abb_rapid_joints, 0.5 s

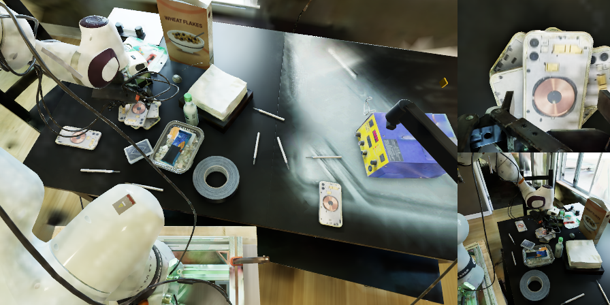R joints 52 44 -36 -118 45 145 -10, 549 129 54, -3 -1 -100, 10 100 -2, 89. Camera -10 -188 809, 44 -3 -90, 0 -100 4
MoveAbsJ [51.8,44.1,-36.2,-117.5,45.3,145.0,-9.7], vmax, fine, tool0;
g_MoveTo 88.6;

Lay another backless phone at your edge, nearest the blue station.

MoveAbsJ [48.9,47.2,-33.0,-115.3,48.4,147.7,-11.3], vmax, fine, tool0;
